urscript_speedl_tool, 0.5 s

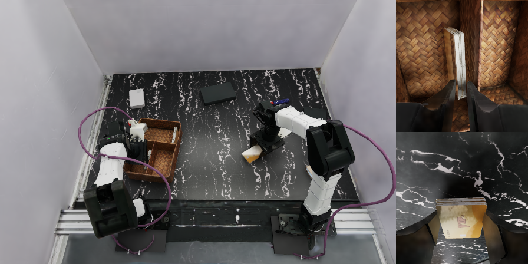R 233 938 465, 1 100 -1, 52 -1 -85, 54. L -238 895 401, 30 89 36, 95 -25 -16, 15. Camera 966, -2 86 51, 100 3 0

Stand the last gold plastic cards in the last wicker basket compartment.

speedl(in_tool([-0.016, -0.012, -0.072, 0.11, -0.06, -0.31]), a=5) # right
rq_move(142) # right
speedl(in_tool([0.052, 0.048, -0.091, -0.09, 0.00, -0.04]), a=5) # left
rq_move(213) # left
